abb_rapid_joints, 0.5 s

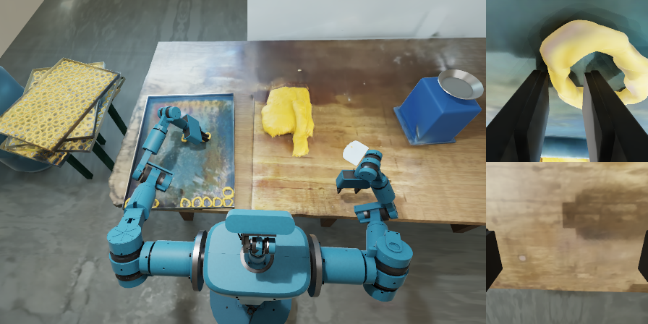R joints 148 -70 60 112 69 -142 -116, 378 -422 86, 0 -1 -100, 3 -100 1, 72. L joints -145 -82 121 -52 -58 81 -124, 692 275 23, 14 -54 -83, 96 27 -1, 18. Camera -148 23 1215, 50 3 -86, 4 -100 -1
T_ROB_R: MoveAbsJ [148.3,-70.4,60.0,112.1,69.4,-142.3,-116.4], vmax, fine, tool0;
T_ROB_R: g_MoveTo 72.0;
T_ROB_L: MoveAbsJ [-145.4,-82.0,120.5,-51.5,-57.9,81.0,-124.2], vmax, fine, tool0;
T_ROB_L: g_MoveTo 17.5;

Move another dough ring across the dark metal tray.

T_ROB_L: MoveAbsJ [-147.6,-78.4,121.2,-56.2,-66.8,96.5,-107.6], vmax, fine, tool0;
T_ROB_L: g_MoveTo 17.7;
